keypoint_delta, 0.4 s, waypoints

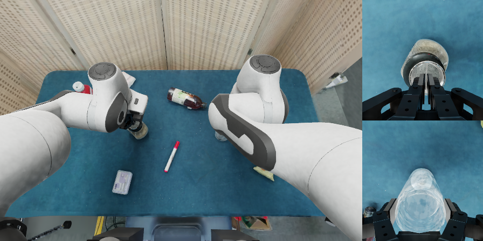R 191 690 296, 0 100 0, -1 0 -100, 58. L -201 734 310, -1 100 0, -20 0 -98, 5. Camera 870, 0 92 39, 100 0 0

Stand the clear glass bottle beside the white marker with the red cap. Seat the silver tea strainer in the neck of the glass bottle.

R500500500500501460500501540 L500498502501500505500500496
